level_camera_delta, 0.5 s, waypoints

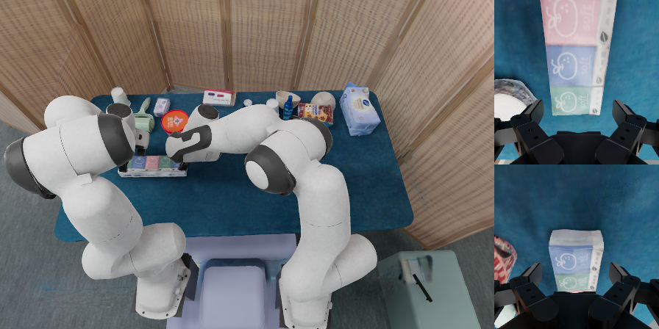R -250 1065 600, -42 91 -2, 3 -1 -100, 85. L -469 1066 591, -25 97 -1, 3 0 -100, 85. Camera 1141, 1 88 48, 100 -1 0

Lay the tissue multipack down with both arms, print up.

R497505501500500500500 L499500501500500500500
